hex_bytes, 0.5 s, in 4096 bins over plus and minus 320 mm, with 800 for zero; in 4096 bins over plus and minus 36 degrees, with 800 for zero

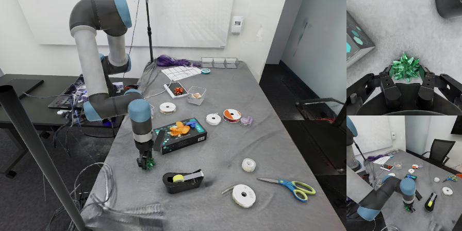R -118 654 508, 0 100 0, -21 0 -98, 56. Camera 683, 0 62 79, 100 0 0

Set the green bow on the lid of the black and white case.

8007FD8007F68047FE8EF
